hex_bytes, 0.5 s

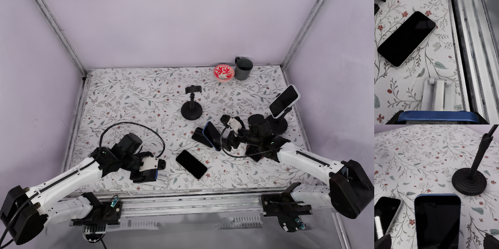R 148 828 397, -76 50 42, 49 0 87, 94. L -128 858 231, 62 78 -4, -7 0 -100, 71. Camera 971, 0 89 46, 100 -1 0

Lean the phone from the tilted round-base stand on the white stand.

7F97FA8578047F68010187FE8007FE800800800000
